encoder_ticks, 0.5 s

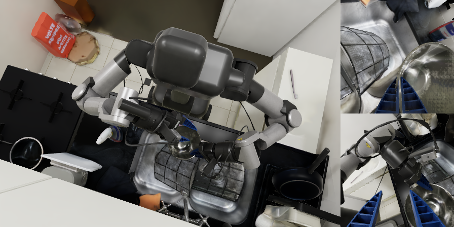R joints -73 -48 18 -127 -101 72 -57, 254 86 341, 2 86 -52, 87 -27 -42, 49. L joints -14 69 3 -132 -86 -70 -114, 328 144 140, 28 -64 -71, -42 -75 51, 3. Camera 316 23 1099, -15 -5 -99, -30 95 0
1221,1499,2258,599,898,2871,1404,49,1892,2832,2085,543,1070,1254,753,3

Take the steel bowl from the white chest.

1241,1477,2280,613,923,2896,1379,50,1897,2835,2087,537,1067,1261,753,0
